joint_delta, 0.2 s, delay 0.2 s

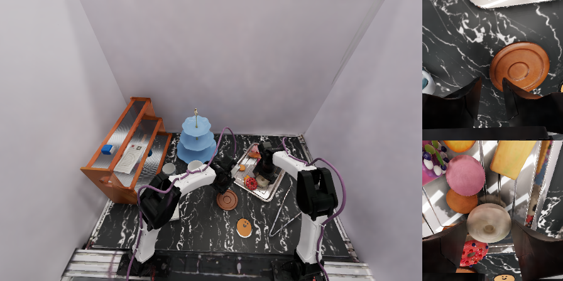R joints 13 120 88 -48 14 48, 405 -234 26, 22 -21 -95, -60 -80 4, 66. L joints -43 117 87 -39 -2 -3, 322 5 47, 29 -23 -93, -64 -77 0, 36. Camera -77 50 847, 68 1 -74, 4 -100 2

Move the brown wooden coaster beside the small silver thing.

R500508493494502499459 L500520459558500501499
